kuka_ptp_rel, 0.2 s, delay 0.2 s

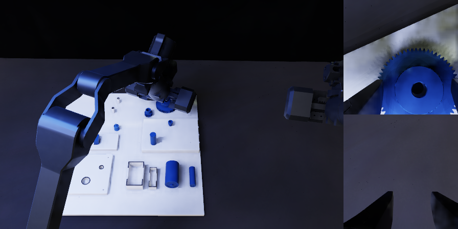R joints -8 67 57 -36 1 1, 332 -301 212, 69 -11 -71, -16 -99 0, 27. L joints -22 134 105 -33 0 0, 517 37 31, 43 -18 -88, -39 -92 0, 48. Camera -117 2 705, 65 2 -76, 2 -100 0

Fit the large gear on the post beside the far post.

R: GRIP(28.2)
L: PTP_REL {A1 0.19, A2 -0.04, A3 0.04, A4 0.14, A5 0.40, A6 -0.02}
L: GRIP(23.6)
